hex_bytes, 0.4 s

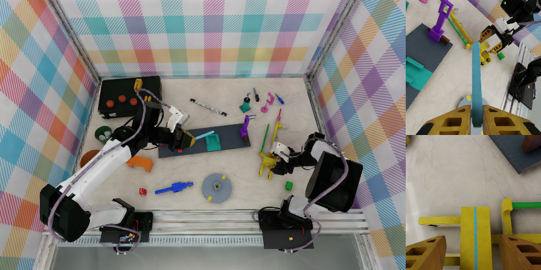R 276 907 390, -67 71 23, 33 1 94, 45. L -46 717 396, 85 50 15, 43 -50 -76, 8. Camera 960, -1 87 50, 100 1 0

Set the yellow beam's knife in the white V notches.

7FD7FB86B800800800824800800800800800800FFF
